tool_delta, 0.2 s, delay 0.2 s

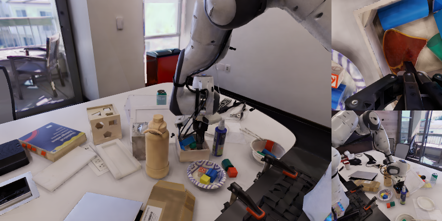R 165 602 762, 3 100 -6, 22 5 97, 0. Camera 639, 1 47 88, 100 -2 0

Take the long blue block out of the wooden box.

R508499511502502501499
